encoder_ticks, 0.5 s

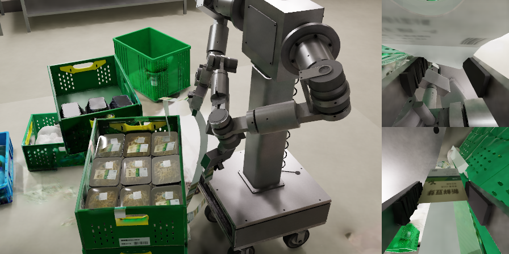R joints 124 -113 -141 -27 -5 85 -41, 209 -45 511, 17 -31 -94, 94 34 6, 54. L joints 25 101 -3 -87 -56 89 -77, 272 -91 856, 9 -30 -95, -59 -79 19, 45. Camera 869 1471 1905, -28 -77 -56, -94 34 0
3462,766,441,1742,1995,3016,1587,54,2335,3201,2016,1060,1413,3057,1167,45

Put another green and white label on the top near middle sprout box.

3462,766,441,1742,1995,3016,1587,48,2327,3196,2034,1061,1404,3040,1158,37
